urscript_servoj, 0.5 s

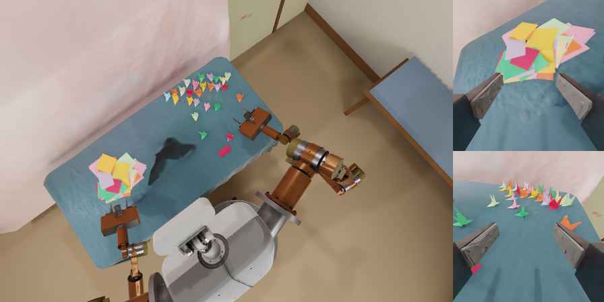R joints 91 -78 -68 -119 37 32 -15, 381 -429 94, 88 19 -43, 22 -97 3, 59. L joints 72 95 -65 -125 33 70 -12, 379 321 86, 77 -7 -64, -30 -91 -27, 58. Camera 89 -111 1269, 15 -12 -98, -61 -79 0
servoj([1.5845, -1.3593, -1.1884, -2.0855, 0.6537, 0.5500, -0.2653]) # right
rq_move(76) # right
servoj([1.2553, 1.6598, -1.1338, -2.1767, 0.5692, 1.2211, -0.2086]) # left
rq_move(78) # left

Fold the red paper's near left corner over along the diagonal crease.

servoj([1.5711, -1.3282, -1.1982, -2.0954, 0.7029, 0.5539, -0.2944]) # right
rq_move(101) # right
servoj([1.2113, 1.7039, -1.0948, -2.1766, 0.5710, 1.3125, -0.1766]) # left
rq_move(99) # left
